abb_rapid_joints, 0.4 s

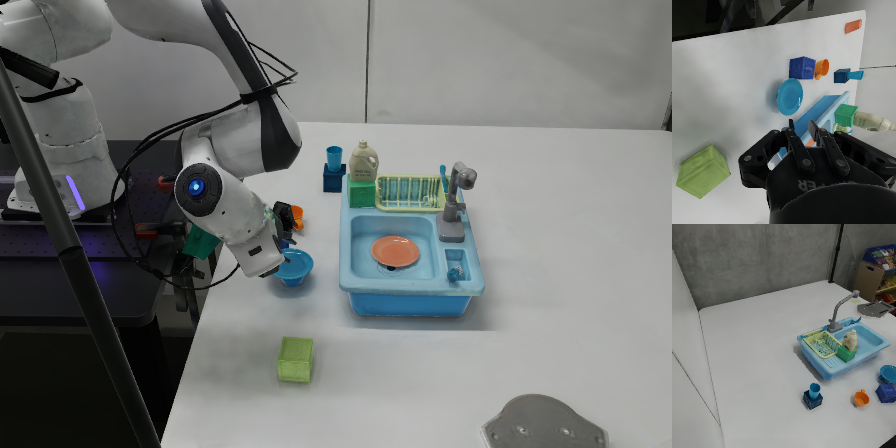R joints -44 27 8 -134 53 136 -59, 425 -162 137, 25 59 -77, 32 70 64, 32. Camera 536 -1041 846, -2 81 -59, 100 2 0
MoveAbsJ [-44.0,27.4,7.8,-134.0,53.4,135.8,-59.2], vmax, fine, tool0;
g_MoveTo 31.8;

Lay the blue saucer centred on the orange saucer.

MoveAbsJ [-47.1,32.8,7.1,-131.7,52.6,133.1,-65.7], vmax, fine, tool0;
g_MoveTo 32.3;
